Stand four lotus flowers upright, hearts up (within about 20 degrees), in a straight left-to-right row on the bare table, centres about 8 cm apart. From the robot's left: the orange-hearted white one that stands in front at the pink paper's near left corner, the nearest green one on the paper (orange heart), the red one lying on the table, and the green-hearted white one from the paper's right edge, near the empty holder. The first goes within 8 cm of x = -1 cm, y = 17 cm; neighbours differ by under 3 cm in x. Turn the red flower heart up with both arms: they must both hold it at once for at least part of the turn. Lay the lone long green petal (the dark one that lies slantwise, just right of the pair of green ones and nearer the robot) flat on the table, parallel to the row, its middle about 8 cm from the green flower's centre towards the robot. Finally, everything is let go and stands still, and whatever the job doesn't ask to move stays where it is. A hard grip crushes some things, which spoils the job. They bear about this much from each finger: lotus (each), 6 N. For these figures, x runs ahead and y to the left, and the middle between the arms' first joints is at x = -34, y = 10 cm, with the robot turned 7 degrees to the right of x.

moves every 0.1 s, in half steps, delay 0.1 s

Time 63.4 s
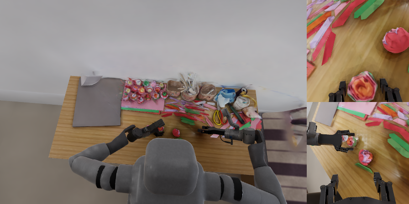C569 R571788321417549527556571543063e629733227 L513826331563571532545500411060e408753268

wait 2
L496476499
L491452496
L507432488499504502507
L526428478499506504507
L549448479500508504500
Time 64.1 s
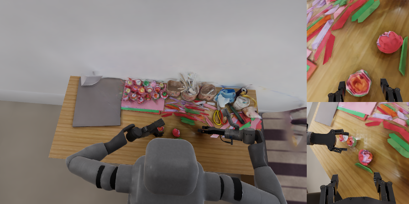C569 R571788321417549527556571543063e629733227 L513818328562573530544499410064e406751268

L557476480499508504500
L556490479499508502500
L542492486499506502500
L532494489
L526494493499502502500
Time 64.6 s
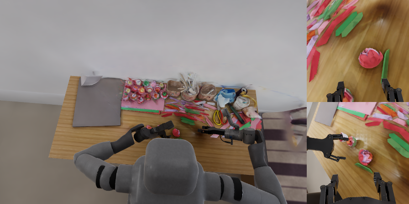C569 R571788321417549527556571543063e629733227 L524813323561575525539500408066e412756272

L523496492
L519496495501502503500
L516498493
L517496496500504500500
L515498495
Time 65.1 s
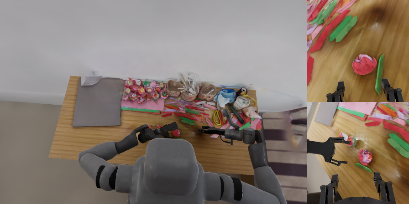C569 R571788321417549527556571543063e629733227 L529813321560577523537499407066e417758273

L514498497
L510498497
L504498500
hold
hold
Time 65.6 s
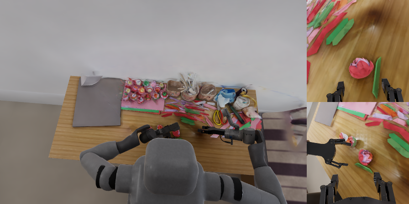C569 R571788321417549527556571543063e629733227 L531813320560576523536499407066e419759274

hold
L513516505499494502500
L522534509499486502500
L526542504498486499500
L525540503498488499500
L520534504500490500500
L517526500498492499500
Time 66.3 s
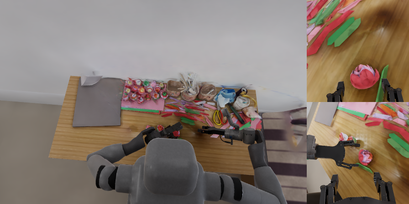C569 R571788321417549527556571543063e629733227 L536820323557577530546500411066e426764271

L509518499
L508514501
L507514503
L510512502
L509510504
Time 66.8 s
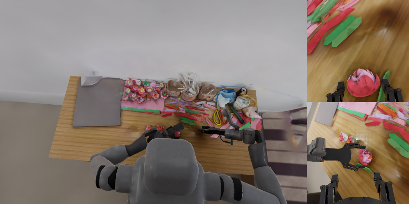C569 R571788321417549527556571543063e629733227 L538825324556577530548500412066e429766270

L509510504
L509512506
L506508502
L502502501500500500495
L502498501500500500495
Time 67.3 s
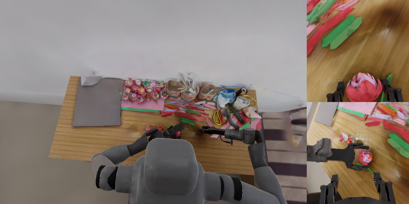C569 R571788321417549527556571543063e629733227 L540827324556577530548500412065e431766271

L502498501500500500495
L500500500500500500495
L500500500500500500495
L500500500500500500495
L500500500500500500495
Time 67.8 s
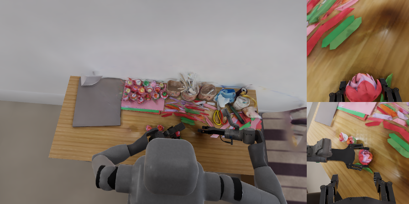C569 R571788321417549527556571543063e629733227 L540827324556577530548500412057e431766271

L500500500500500500495
L500500500500500500495
L500500500500500500495
L500500500500500500495
L500500500500500500495
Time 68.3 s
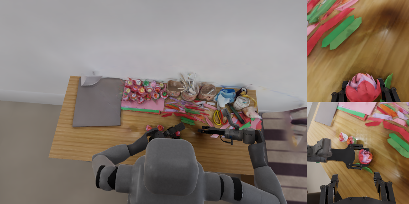C569 R571788321417549527556571543063e629733227 L540827324556577530548500412050e431766271

L500500500500500500495
L500500500500500500495
L500500500500500500495
L500500500500500500495
L500500500500500500495
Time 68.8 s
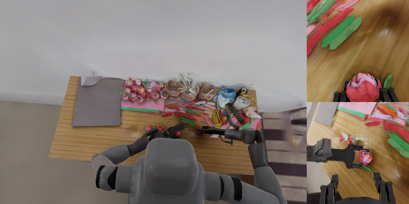C569 R571788321417549527556571543063e629733227 L540827324556577530548500412043e431766271

hold
hold
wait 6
R485498505494500510500 L499478502501500498495
R472498511488500519500 L499454502503500499495
R459498518485502526500 L494434509504500495495
